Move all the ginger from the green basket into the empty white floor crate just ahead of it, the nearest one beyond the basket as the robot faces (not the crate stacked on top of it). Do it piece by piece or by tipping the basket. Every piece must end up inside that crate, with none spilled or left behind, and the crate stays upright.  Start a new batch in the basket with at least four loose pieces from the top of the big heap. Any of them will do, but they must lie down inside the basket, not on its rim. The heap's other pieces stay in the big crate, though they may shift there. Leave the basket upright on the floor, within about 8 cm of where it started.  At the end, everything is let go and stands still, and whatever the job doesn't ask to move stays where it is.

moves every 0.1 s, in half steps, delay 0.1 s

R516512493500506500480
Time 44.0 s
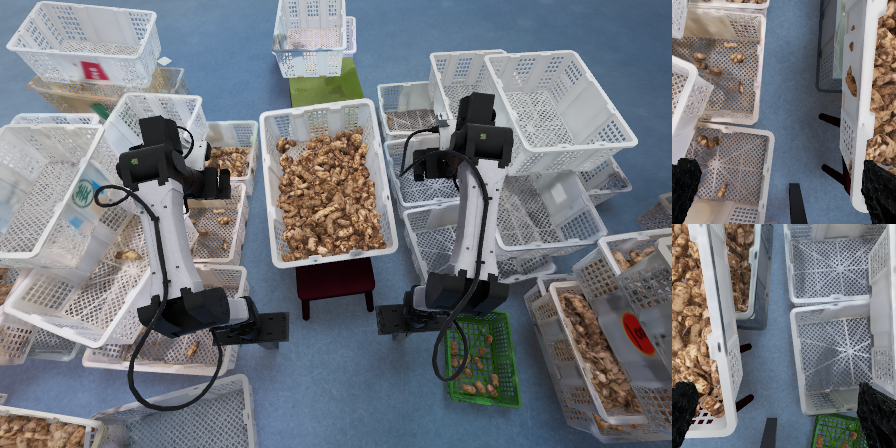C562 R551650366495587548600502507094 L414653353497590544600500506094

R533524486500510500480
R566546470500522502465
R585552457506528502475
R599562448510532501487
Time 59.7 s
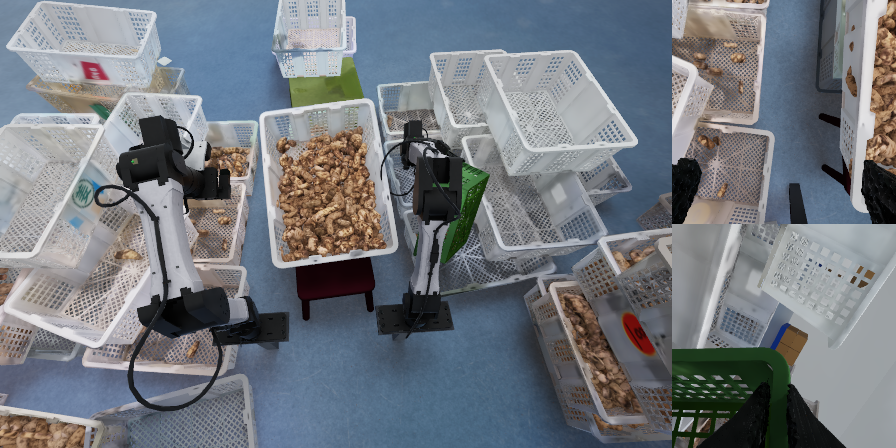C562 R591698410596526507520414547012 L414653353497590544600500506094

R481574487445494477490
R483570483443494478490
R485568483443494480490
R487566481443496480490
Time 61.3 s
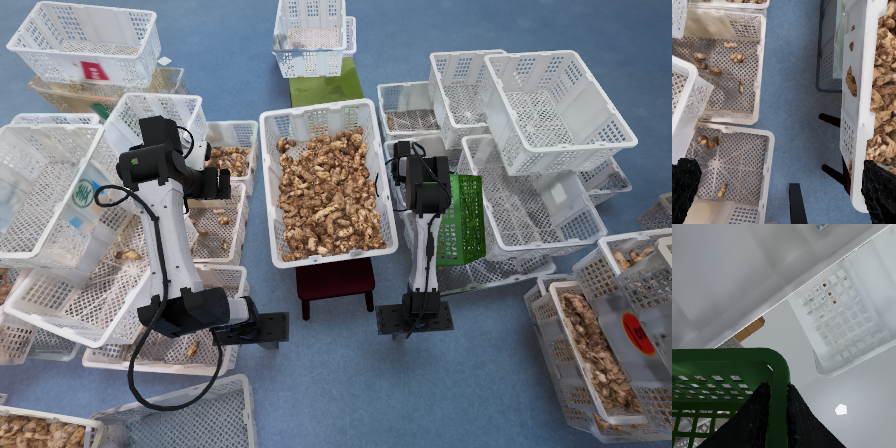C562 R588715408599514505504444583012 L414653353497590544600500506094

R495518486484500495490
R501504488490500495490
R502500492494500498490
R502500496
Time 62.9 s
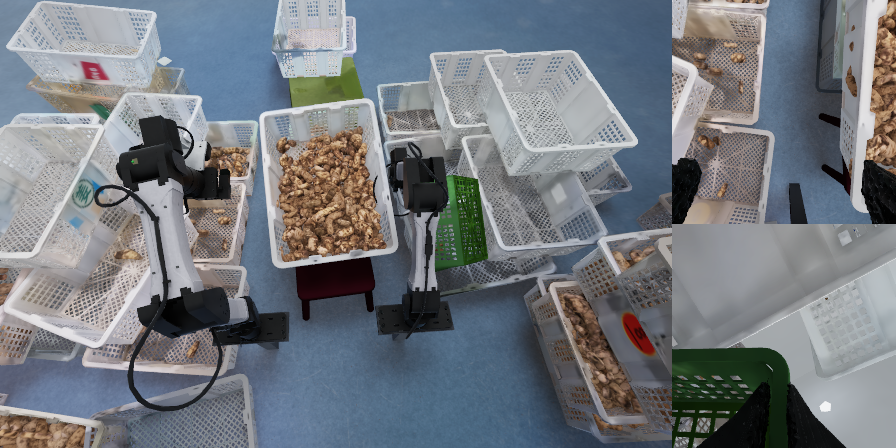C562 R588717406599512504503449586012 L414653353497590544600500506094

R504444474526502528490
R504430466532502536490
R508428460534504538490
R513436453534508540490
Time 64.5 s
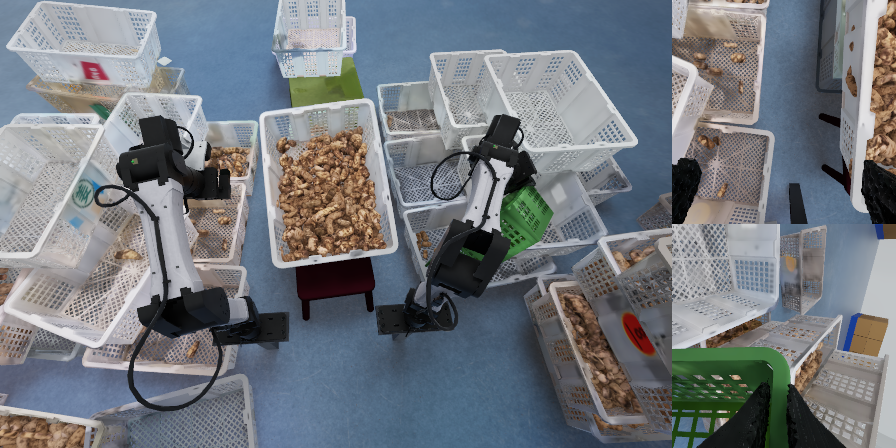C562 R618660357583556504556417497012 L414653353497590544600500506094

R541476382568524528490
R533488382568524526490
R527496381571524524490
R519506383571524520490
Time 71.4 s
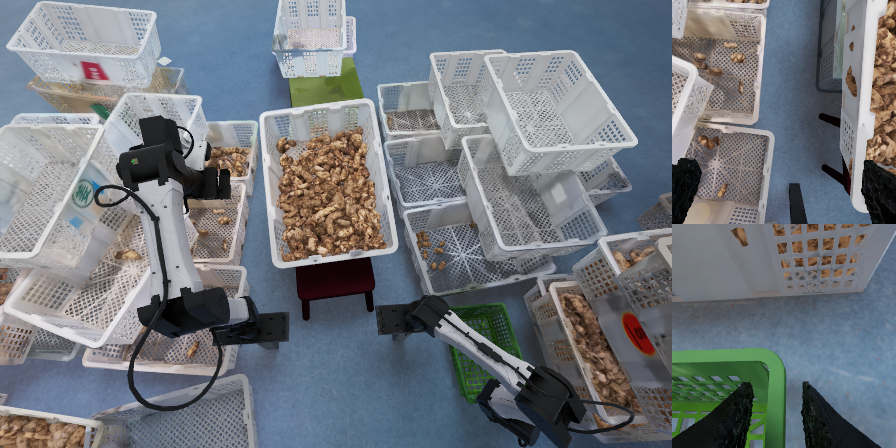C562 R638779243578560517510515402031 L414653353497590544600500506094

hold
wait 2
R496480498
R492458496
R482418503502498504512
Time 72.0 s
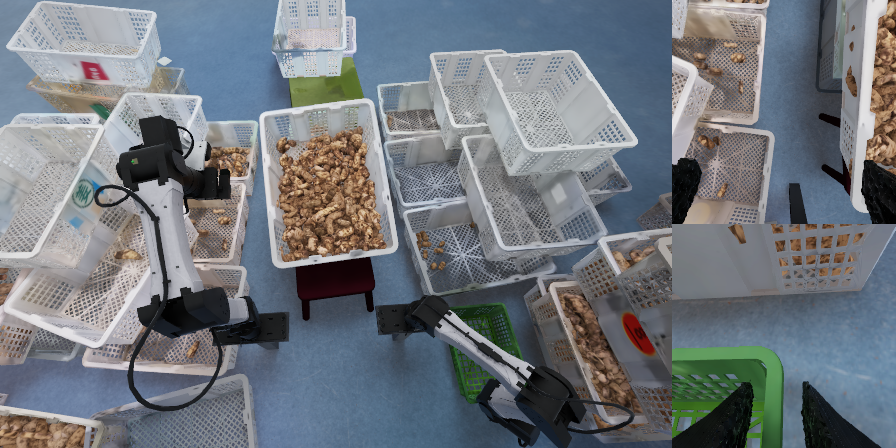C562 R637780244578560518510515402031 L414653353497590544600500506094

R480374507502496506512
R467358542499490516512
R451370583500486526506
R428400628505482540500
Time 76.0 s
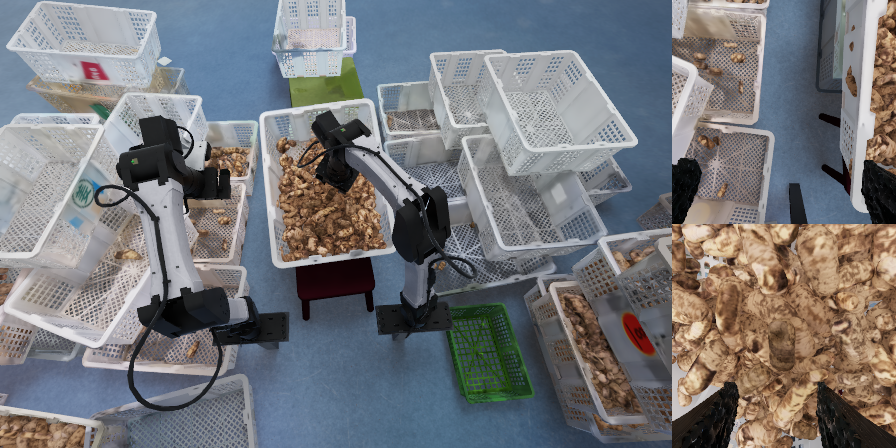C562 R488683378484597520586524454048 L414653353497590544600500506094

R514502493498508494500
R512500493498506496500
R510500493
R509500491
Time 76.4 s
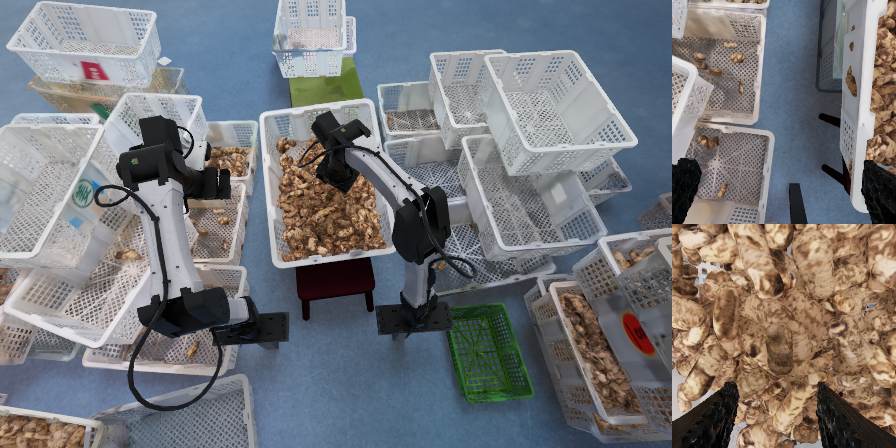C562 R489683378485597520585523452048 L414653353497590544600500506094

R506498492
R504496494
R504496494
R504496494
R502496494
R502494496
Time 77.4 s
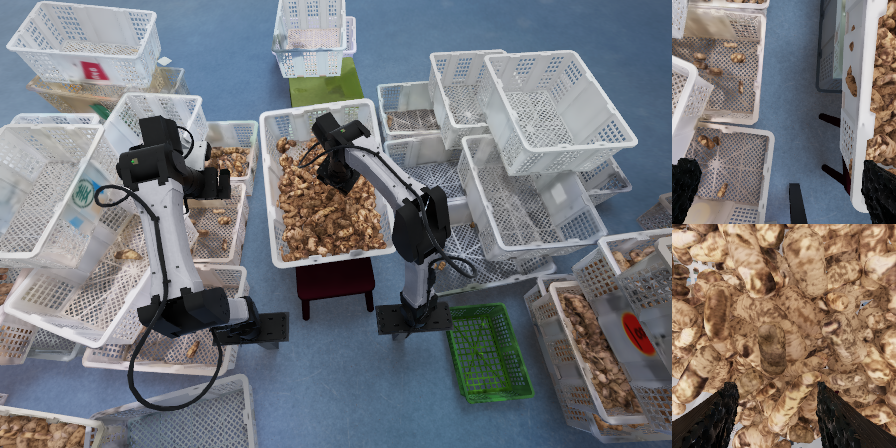C562 R490684377486597519585522451048 L414653353497590544600500506094

R500494500
R500494500
R500496500
hold
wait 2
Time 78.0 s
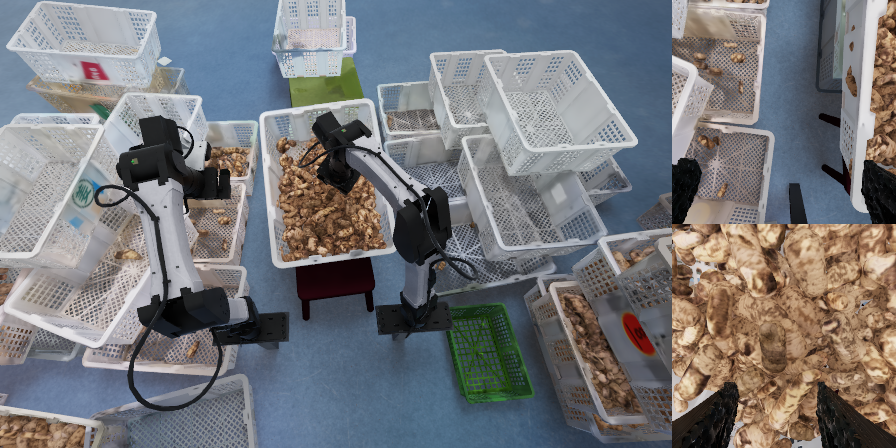C562 R490684377486597519585522452048 L414653353497590544600500506094

hold
R492518505500496498500
R485538509500494498500
R479566515502490498500
R471588522502488498500
R466584532506490500500
R466572538508492502500
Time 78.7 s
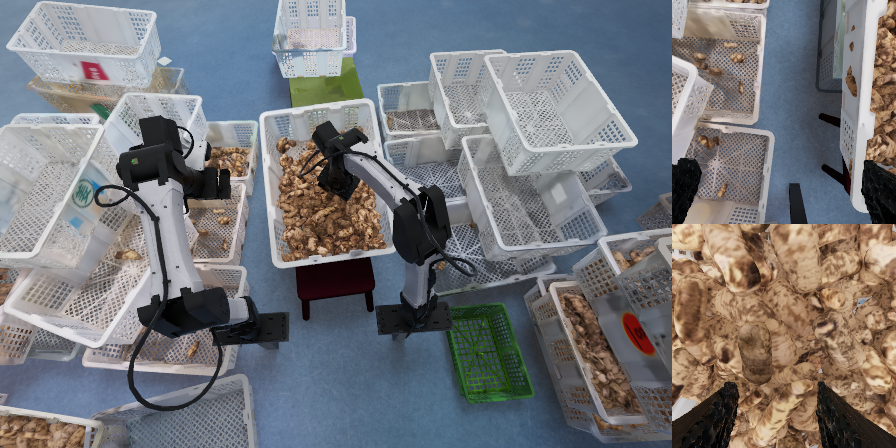C562 R489693376487598518586519454048 L414653353497590544600500506094

R472556534506494502500
R478540527504494502500
R481530523
R483528519
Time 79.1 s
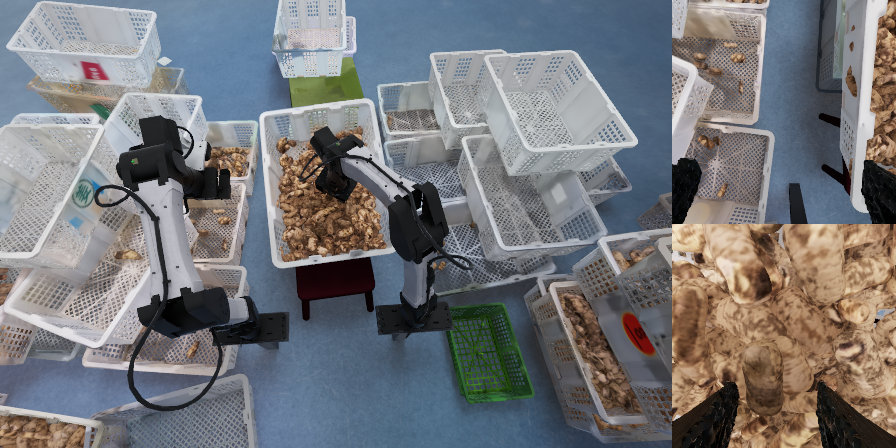C562 R488695378486597520587521455048 L414653353497590544600500506094

R485528515
R487528513
R489526511
R492516507
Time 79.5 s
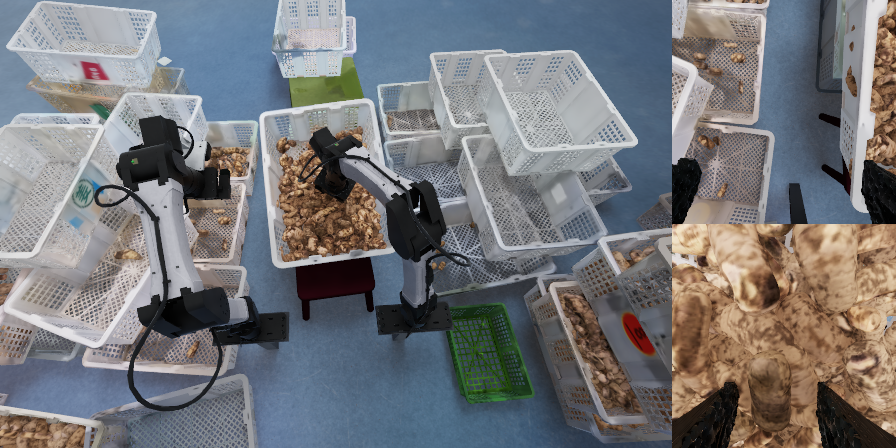C562 R487698380486597519587521456048 L414653353497590544600500506094

R494506502
hold
hold
hold
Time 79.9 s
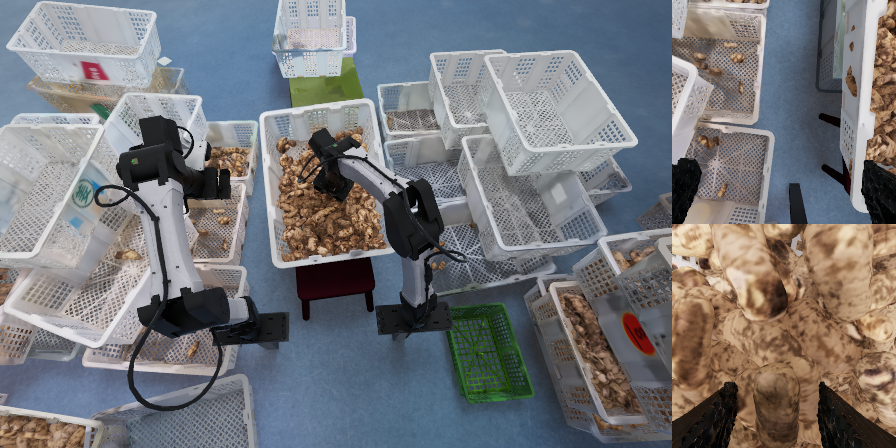C562 R486699380486597520588521457048 L414653353497590544600500506094

hold
R500500498500500500460
R500500498500502500460
R500500498500502500471
R500498500500500500478
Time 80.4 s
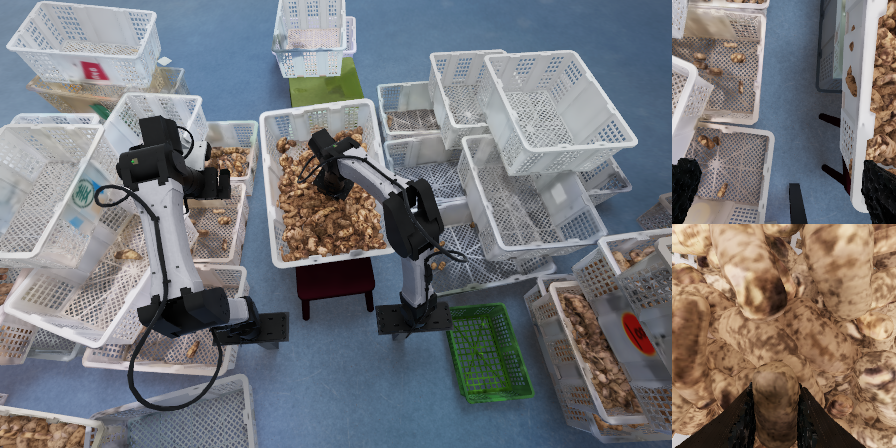C562 R486699380486597520588521457023 L414653353497590544600500506094

R500498500500502500478
R500498500500502500478
R500482500
R500464500
R504432496
R506398494
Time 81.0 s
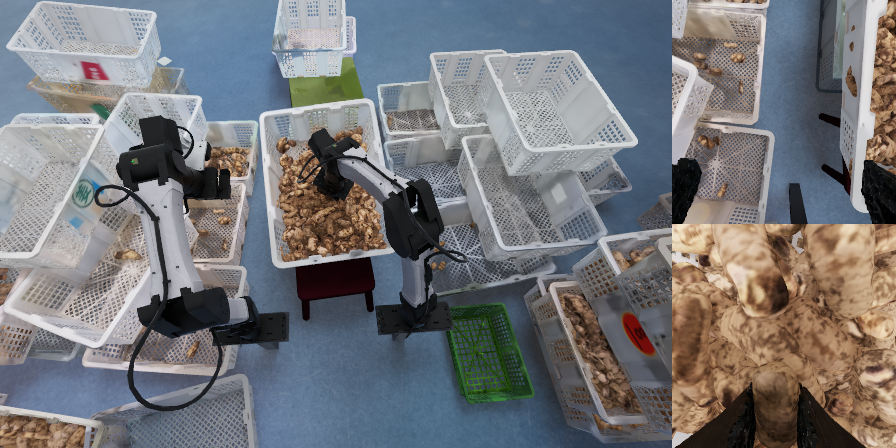C562 R485697380486597520588522457023 L414653353497590544600500506094

R522390475
R537396456
R546418445494502496490
R545418447
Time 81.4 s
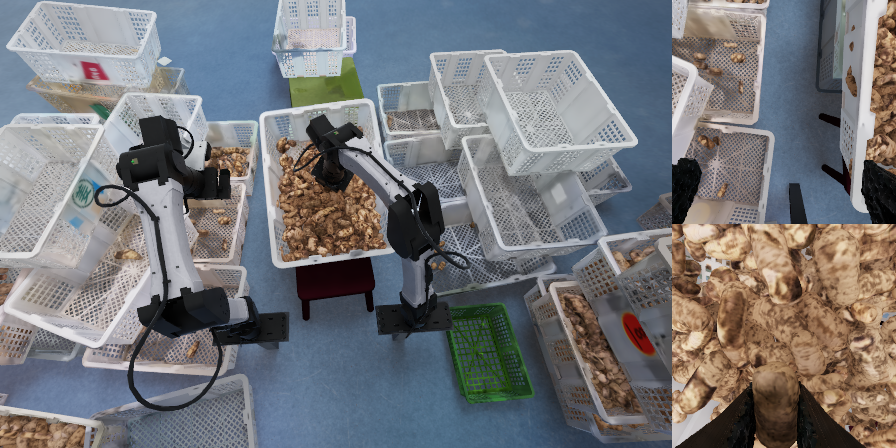C562 R487685377486597519588521457023 L414653353497590544600500506094

R534430464
R523444477
R517456489
R514460493
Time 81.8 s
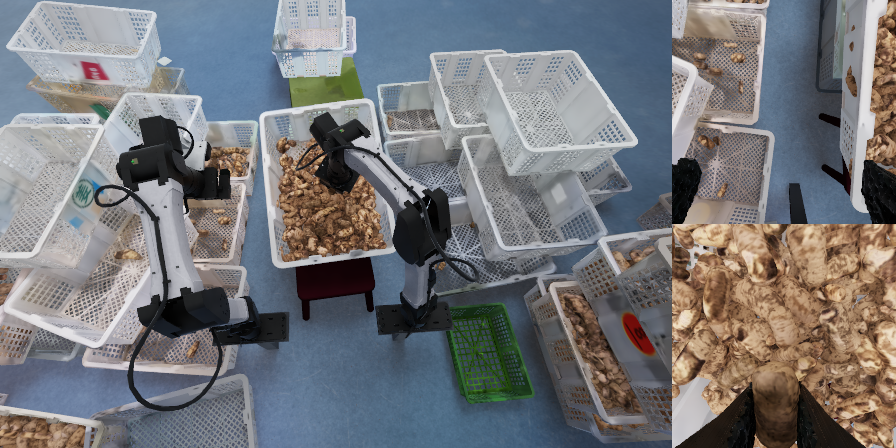C562 R489682374487598518588520457023 L414653353497590544600500506094

R512460495
R512460495506502502490
R510466495
R508474497
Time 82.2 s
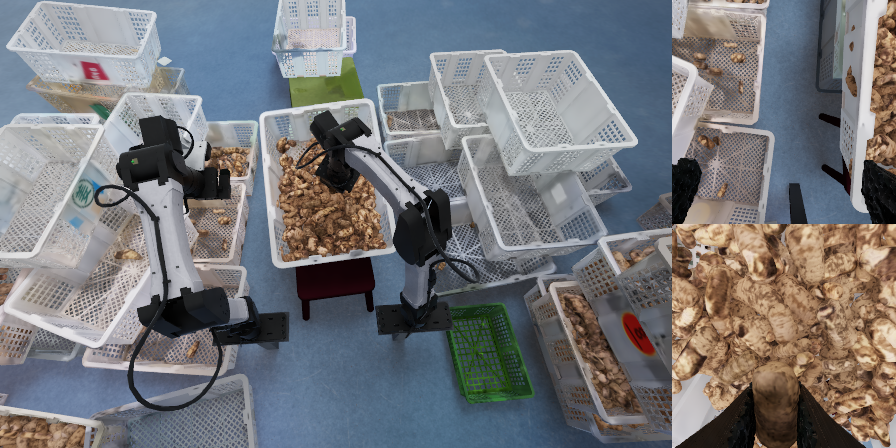C562 R490678373486597519588521457023 L414653353497590544600500506094

R506486498
R504498502
R504506502
R502506504
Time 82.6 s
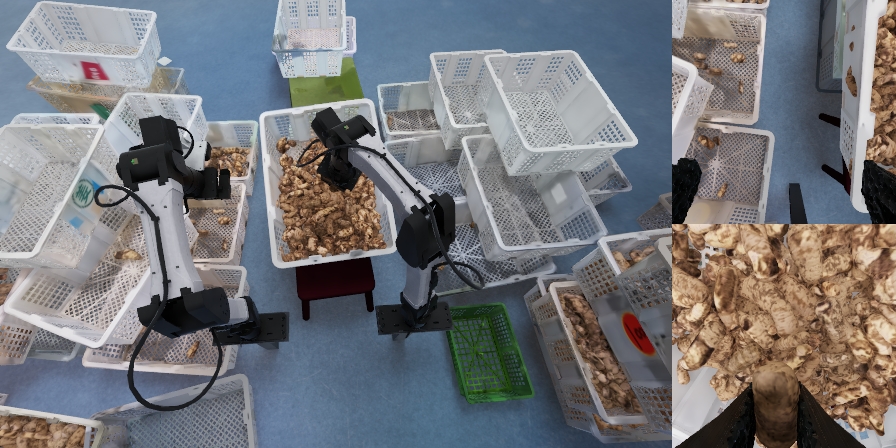C562 R490676373486597520588522457023 L414653353497590544600500506094

R502506504
R502506504
R502506504
R502504504
R502506502
R502504502
R500504502
R500504502
R518504493496502500490
R539502486494504500490
R578500469492508500490
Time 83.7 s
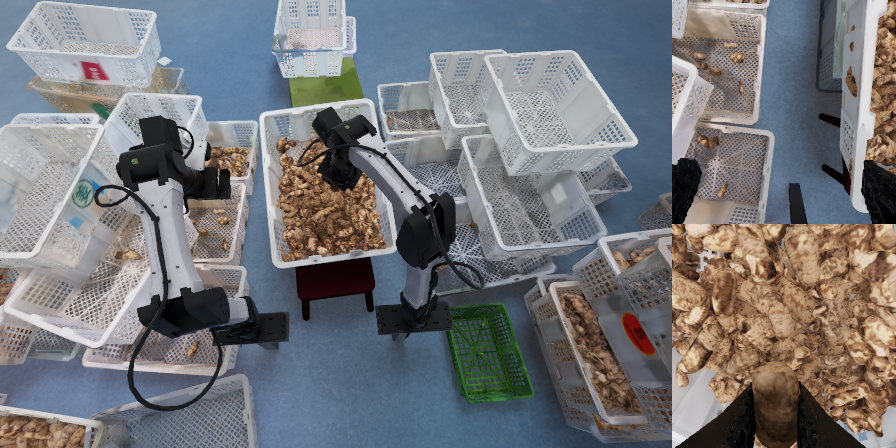C562 R494677373488597519586520454023 L414653353497590544600500506094

R605492452490508499490
R630486434490510501490
R641490423486510501490
R644510411482510501490
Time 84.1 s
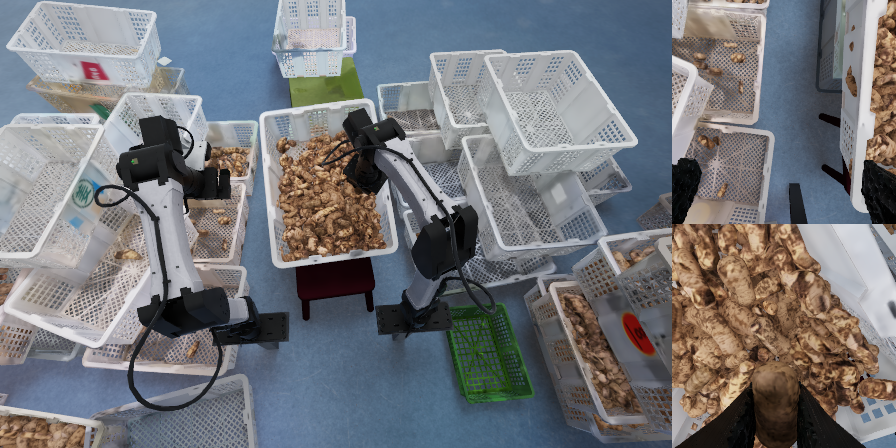C562 R515675368492598519581518444022 L414653353497590544600500506094

R640524409480510501490
R632544406478510503490
R626554408480510505490
R616570411482510505490
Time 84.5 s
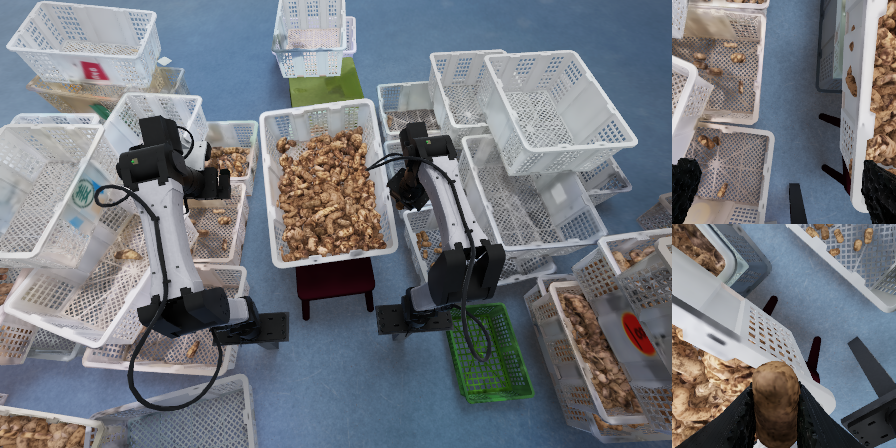C562 R542680355497599512571511431022 L414653353497590544600500506094

R608578415484508505490
R599586422486506505490
R600592434492506503490
R598598440496506502490
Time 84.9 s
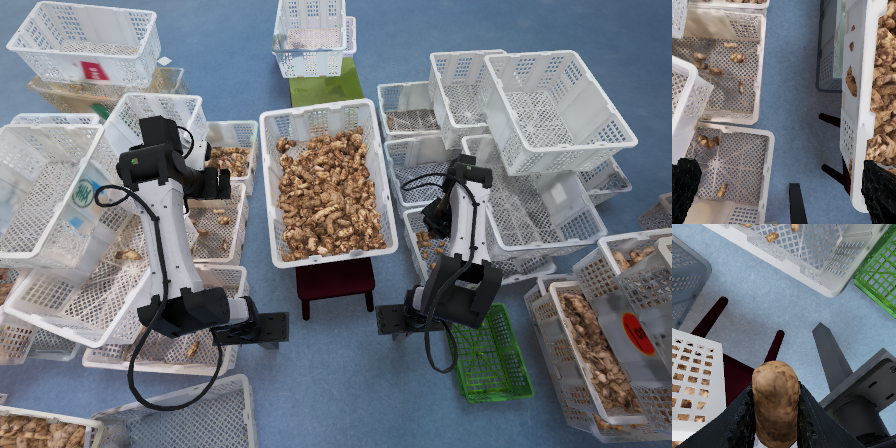C562 R564696337496600498558501419022 L414653353497590544600500506094

R598600442500506498490
R598602438500506494490
R604606436501506490490
R603612430499506490490
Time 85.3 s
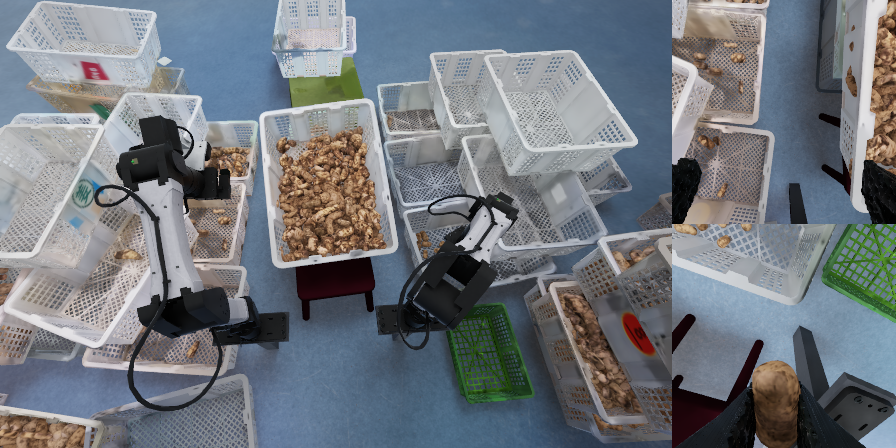C562 R577710325495600496548499412022 L414653353497590544600500506094

R603616424497506490490
R599614418499506486490
R600614414499506482490
R594612406499506480490
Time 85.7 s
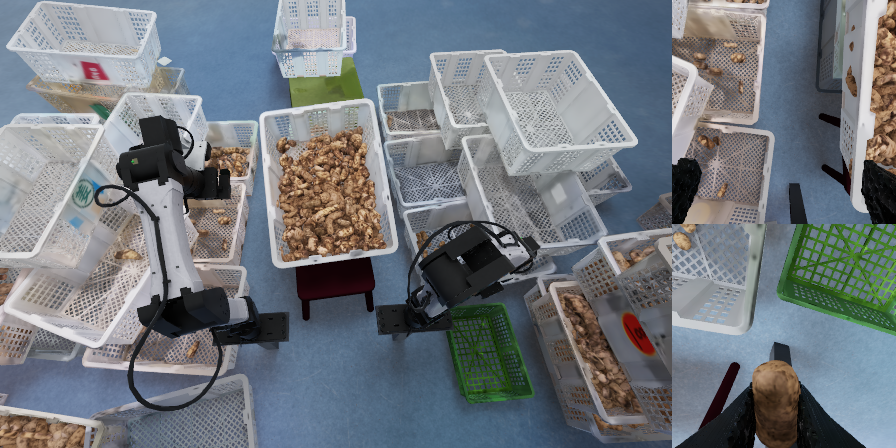C562 R591731306496600493533495406022 L414653353497590544600500506094

R592612402497506478490
R589610395496506474490
R587608391496506472490
R583608385494506470490
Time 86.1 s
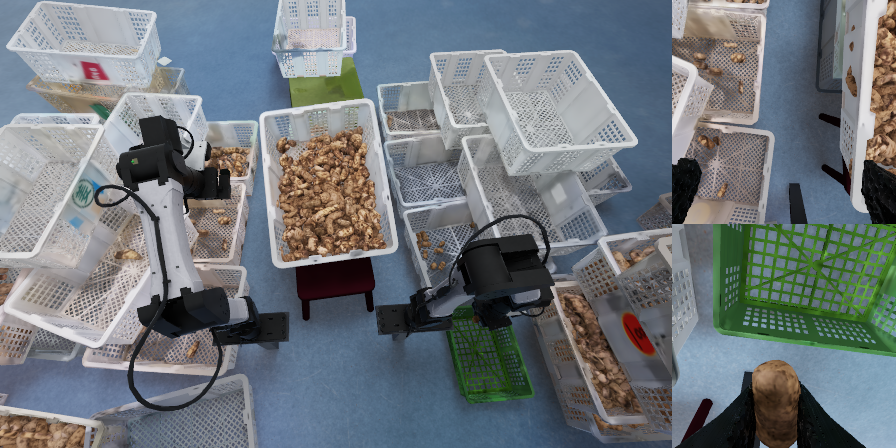C562 R601749287501600491521491403022 L414653353497590544600500506094

R580606379494506468490
R574610380492504465490
R574610380490504463490
R574624408490498465490
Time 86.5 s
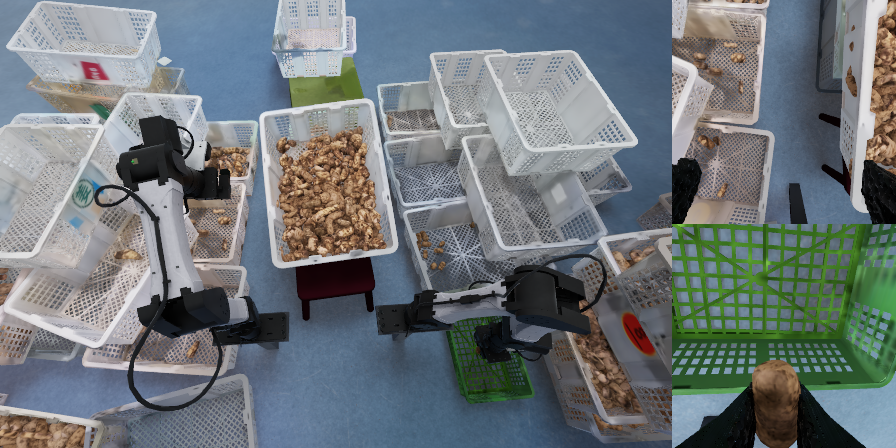C562 R603766270505599488510488401022 L414653353497590544600500506094

R574636431492492467490
R565628460494488474490
R554614477497488478490
R545582489499490480490
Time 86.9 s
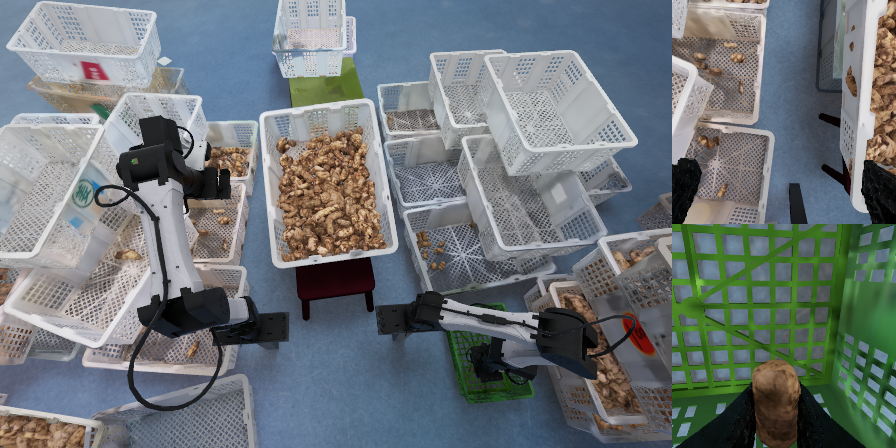C562 R608789261512598484509483402022 L414653353497590544600500506094

R536562494499492484490
R526540504503492488490
R517526509503494490490
R511518511504494492516
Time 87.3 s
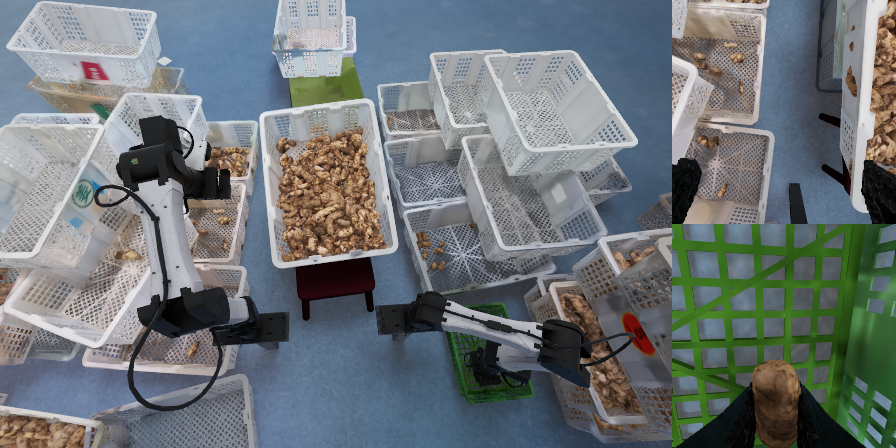C562 R611795259516597482509481402022 L414653353497590544600500506094

R507514512504494494516
R505514514506494494514
R505514514506494496500
R503514514506494496500
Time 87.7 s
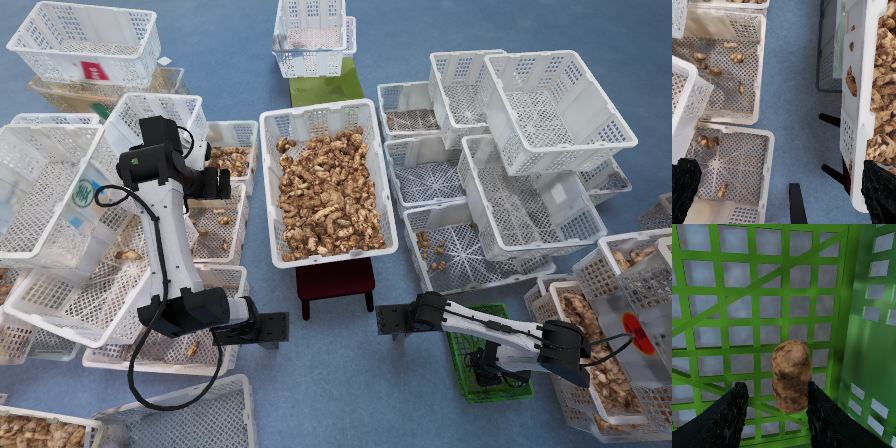C562 R611795259517597482509480402037 L414653353497590544600500506094

R501512514506496496500
R501508514506496496500
R501508514506496498500
R499506514508496500500
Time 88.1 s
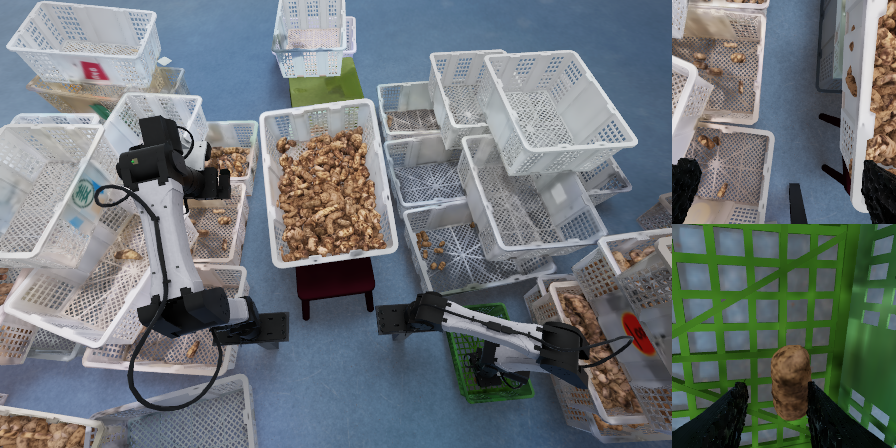C562 R612796258519596481509479403037 L414653353497590544600500506094

R497506516508498500500
R497504516508498500500
R497504514508498500500
R497504514508498500500
R497504514506498500500
R497504514506498500500
R497504514506498500500
R497504514506498500500
R497504514506498500500
R497504514506498500500
R495482516506498500500
R493462518506498500500
R489416523506498500500
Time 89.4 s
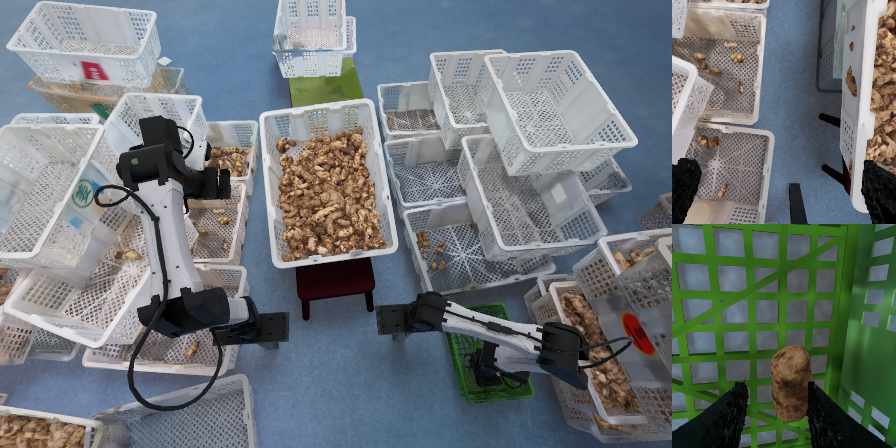C562 R612795259519596482510480402037 L414653353497590544600500506094

R489370521
R489332521496500504506
R493318522492500505506
R474340563495498516509
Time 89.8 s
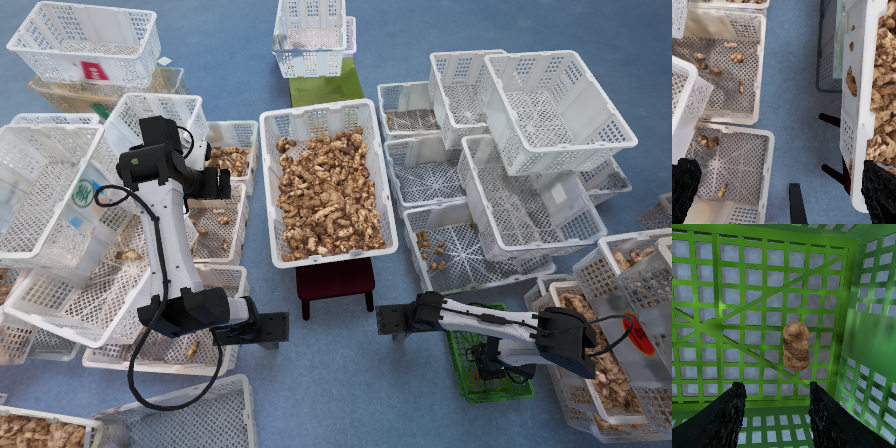C562 R612774266523597489515486402042 L414653353497590544600500506094

R448366597498496528506
R416390621500496538500
R398396620497498544500
R389392607494500540500
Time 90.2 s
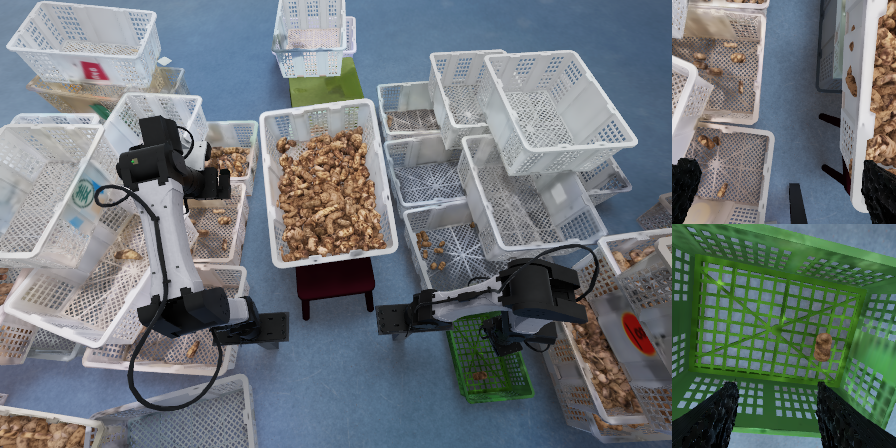C562 R610751291516599498530493405048 L414653353497590544600500506094

R388388597490502537500
R388384589488502531500
R393380583486502527500
R395376578487502521500
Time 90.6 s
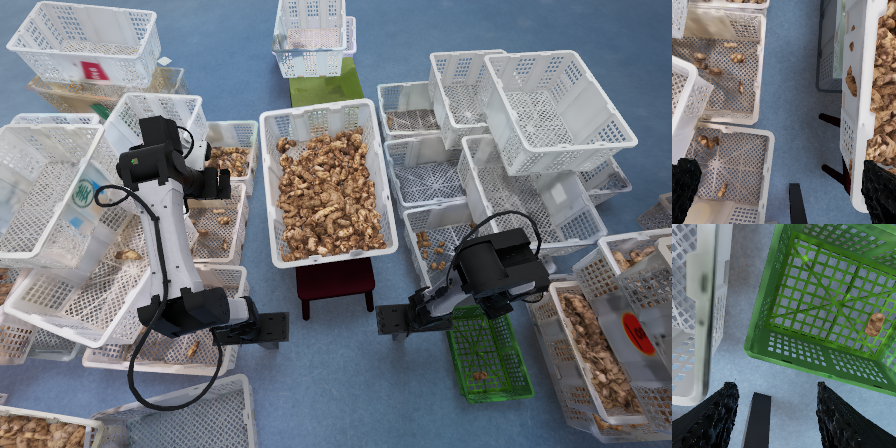C562 R597735313504600502542500409048 L414653353497590544600500506094

R393374571489502519500
R390372563489502517500
R388370557489502513500
R385370551489500511500
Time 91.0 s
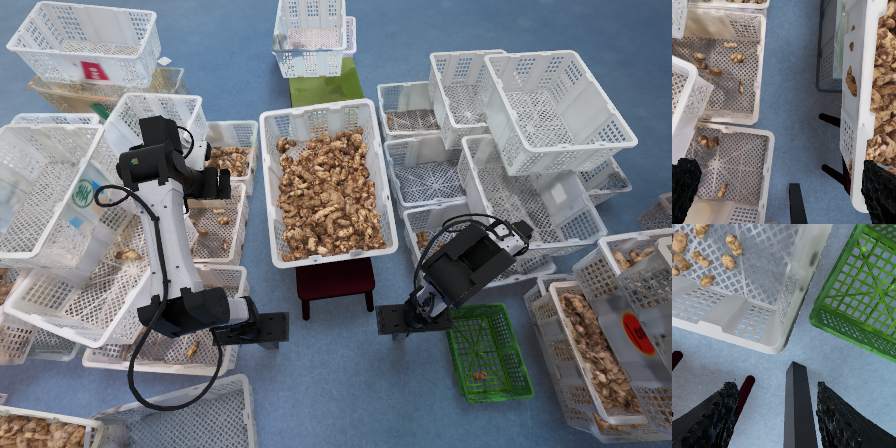C562 R582716332496600505551506414048 L414653353497590544600500506094

R385372545490500507500
R383374539492502505500
R386376535492502501500
R384380533494502500500
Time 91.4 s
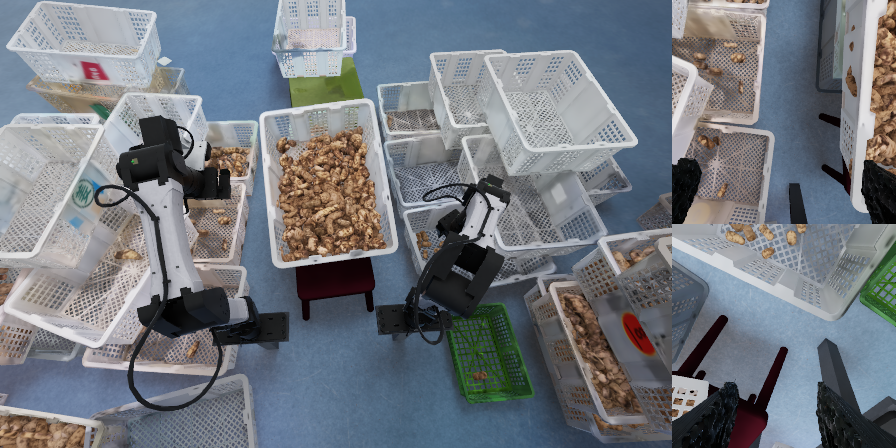C562 R565700346490599507559512420048 L414653353497590544600500506094

R386384533496502498500
R384396533498502496500
R386410535496502496500
R385426539498504494500
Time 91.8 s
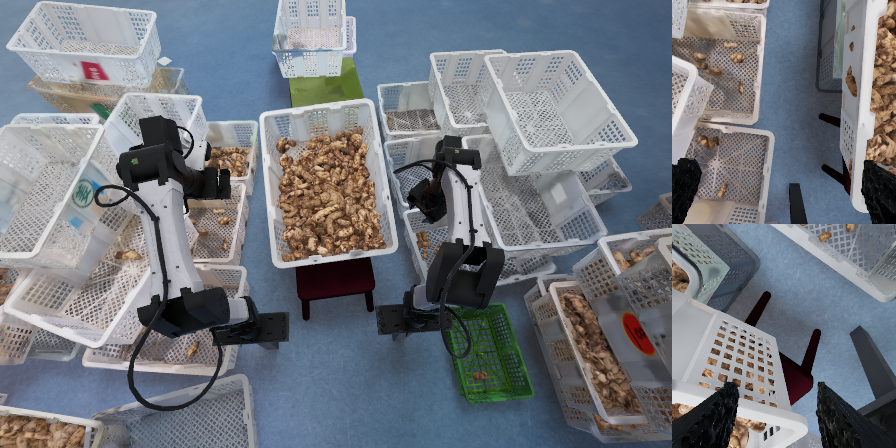C562 R541683358485598511567518428048 L414653353497590544600500506094

R385436545502504492500
R383454551505506490500
R382464559509506491500
R384480565511506489500
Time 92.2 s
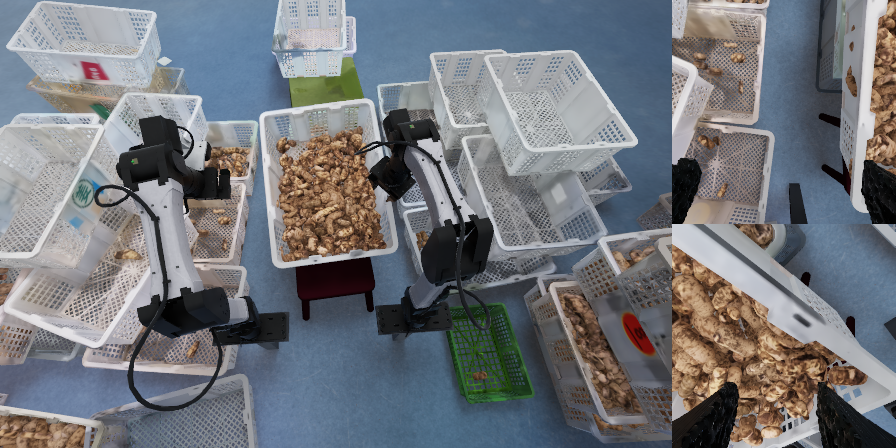C562 R515676369480597511573522435048 L414653353497590544600500506094

R387490571515508487500
R387498577521508487500
R389502583527508488500
R413512581529510488500
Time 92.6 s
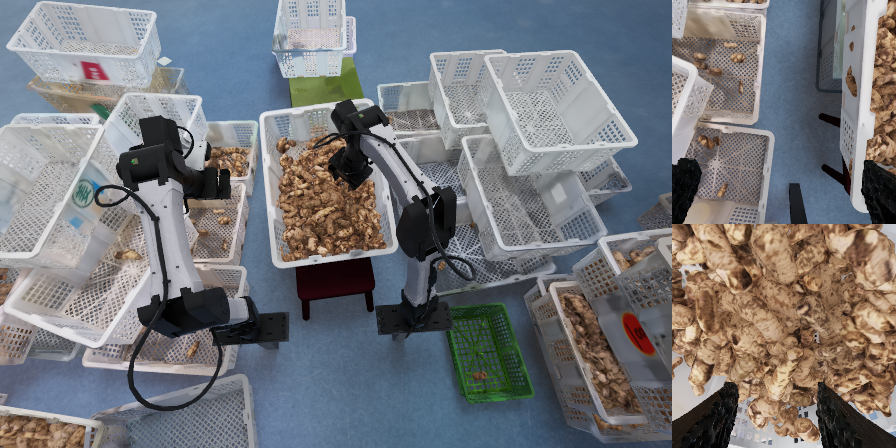C562 R489679377478597509576523440048 L414653353497590544600500506094

R433520578529512488500
R474522566527516488500
R496520560527516488500
R515502547525516490500
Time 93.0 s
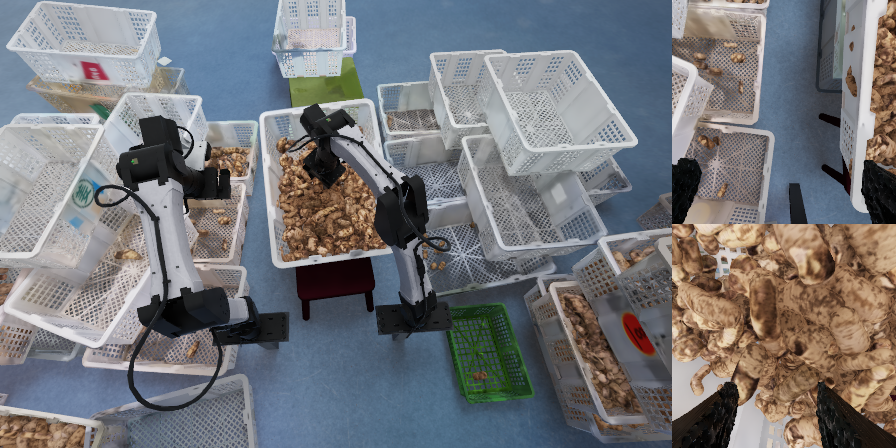C562 R477686384477597512577526441048 L414653353497590544600500506094

R524496536523514487500
R528494528519512485500
R531492524517512485500
R531490522517512485500
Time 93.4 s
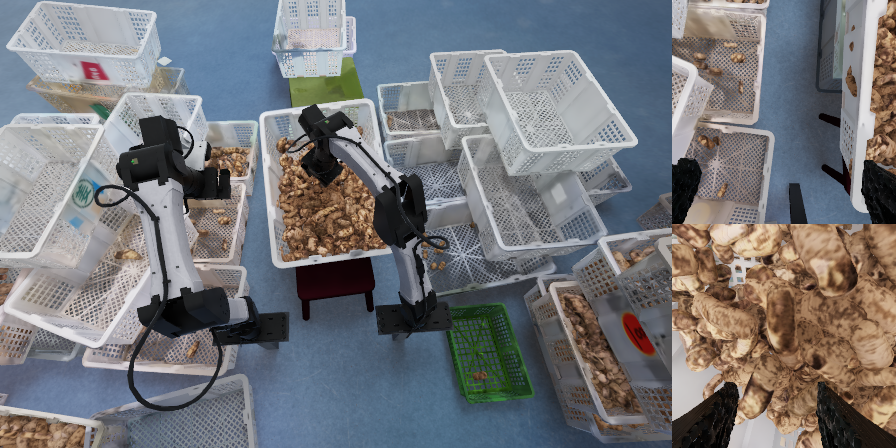C562 R476687386476596515576528441048 L414653353497590544600500506094

R531492522515512483500
R531490520515510485500
R527488516513508487500
R521488511511506489500
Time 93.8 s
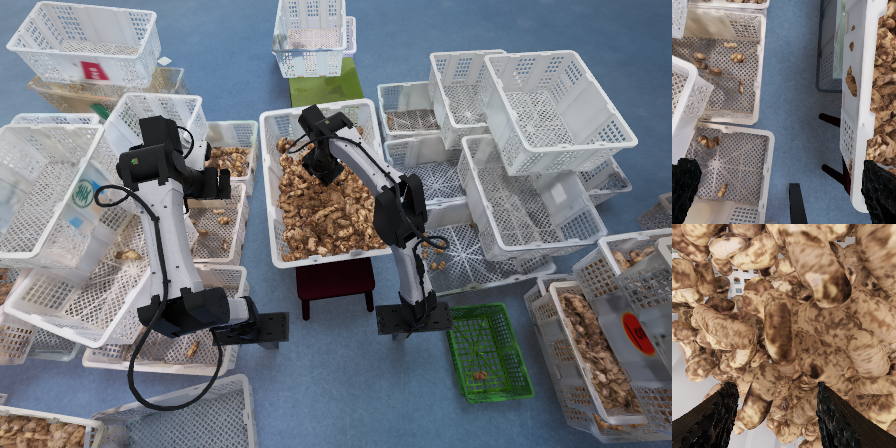C562 R478687388481596519575527439048 L414653353497590544600500506094

R517486509508504493500
R512486505506502496500
R506486500
R502486498
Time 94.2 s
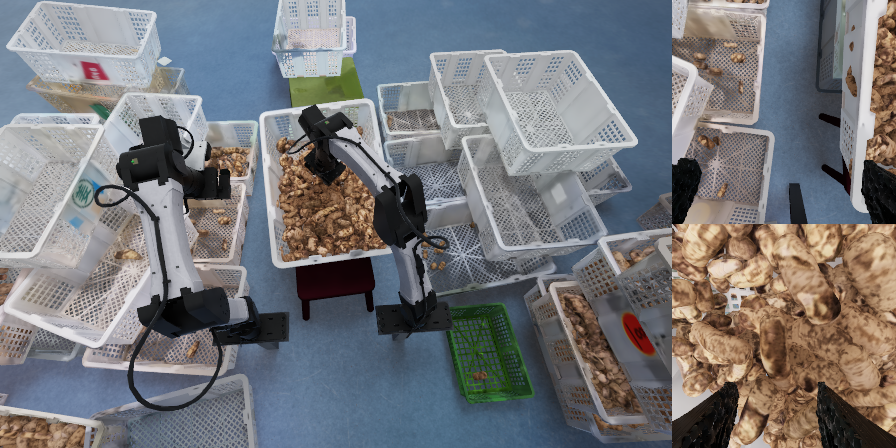C562 R480687389484596522575526439048 L414653353497590544600500506094

R500490498
R500494498
hold
hold
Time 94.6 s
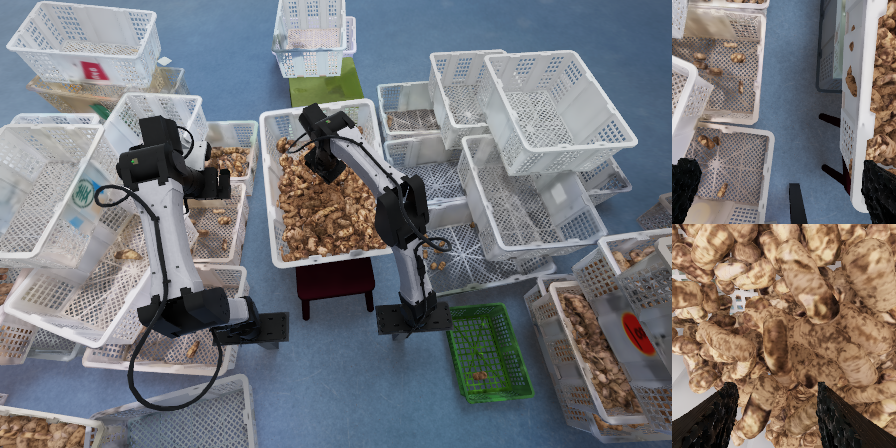C562 R480685389484596523575527439048 L414653353497590544600500506094

hold
R496520502500494498500
R492536505502488496500
R485562511502482496500
R477578521506476496500
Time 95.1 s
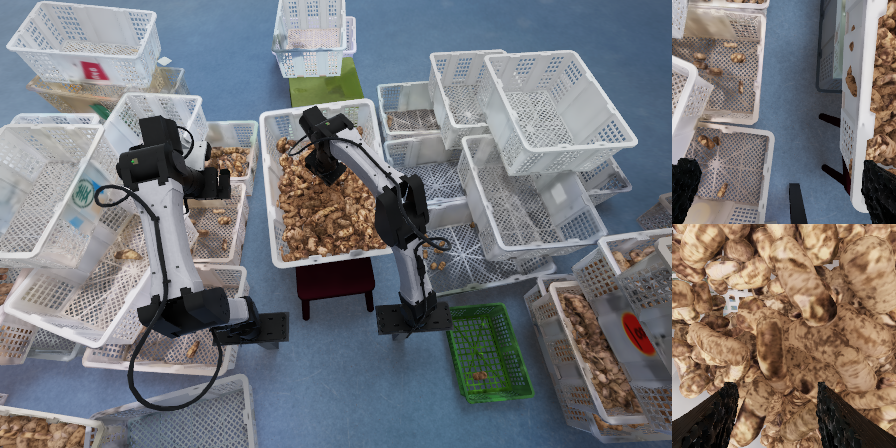C562 R480690388485597521576525440048 L414653353497590544600500506094

R474574524506480498500
R474570526506486500500
R478552525504490500500
R483546517500492498500
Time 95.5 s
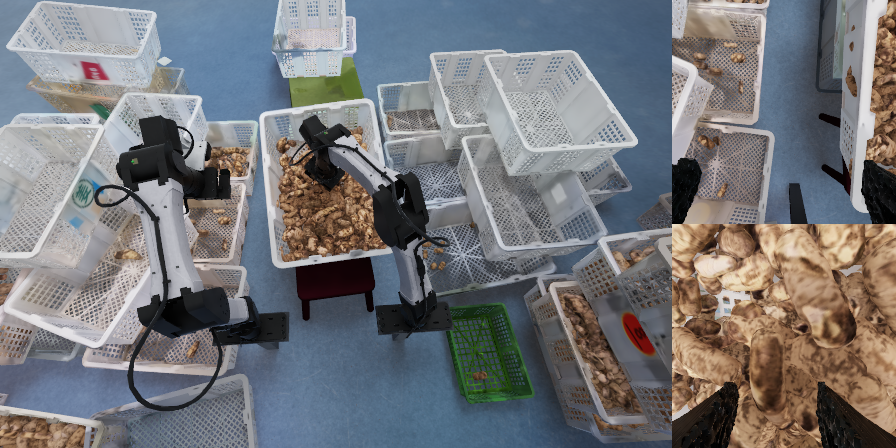C562 R478696391483595524579528446048 L414653353497590544600500506094

R487540511498494498500
R490540507496494496500
R492540505494494496500
R492540503494494496500
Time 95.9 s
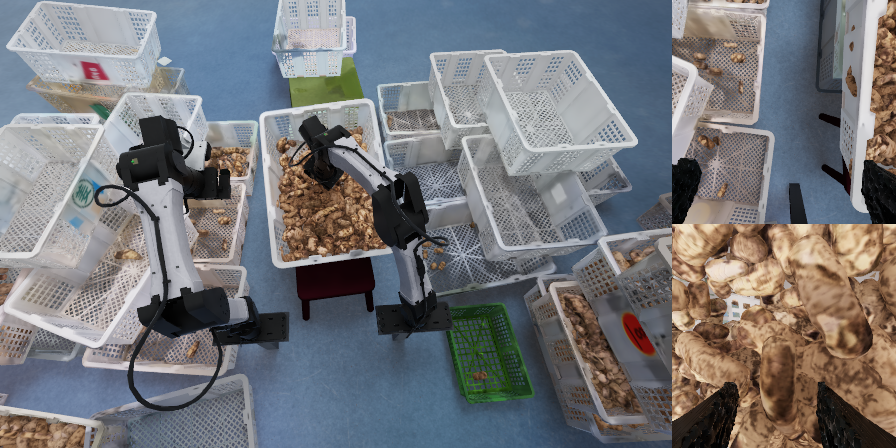C562 R478698391483595524580528447048 L414653353497590544600500506094

R494534502494496496500
R494516502
R496502502
R496496502
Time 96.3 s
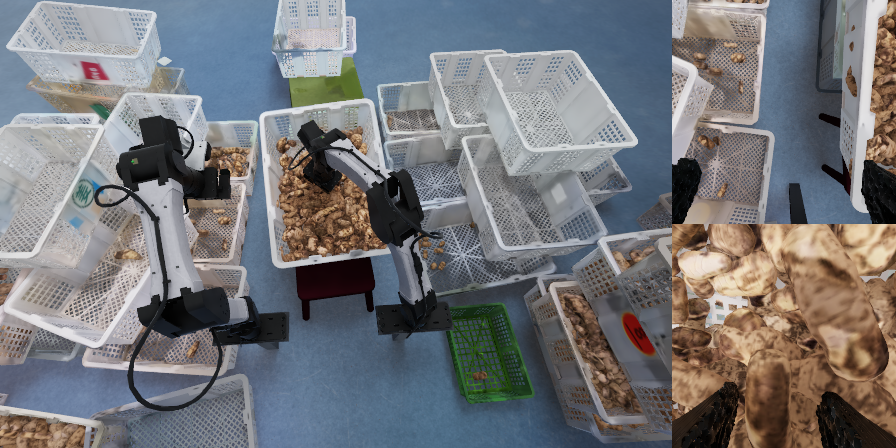C562 R477702391484596522581525448048 L414653353497590544600500506094

R498496502
R498496502
R498496502
R498496502
R498496502
R498496502
R498496502
R498496502
R498496502502500502460
R498498502502500502460
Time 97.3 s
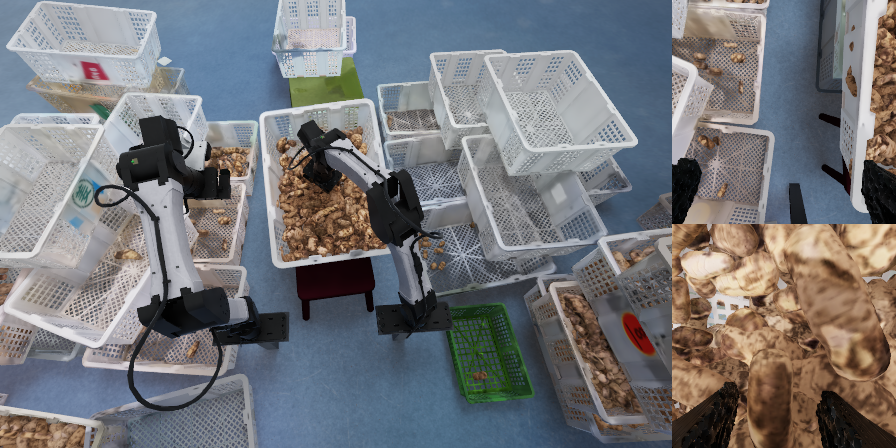C562 R477701392484596523581526448029 L414653353497590544600500506094

R498498500500500500471
R500500498500500500476
R500500498500500500476
R500500498500500500476
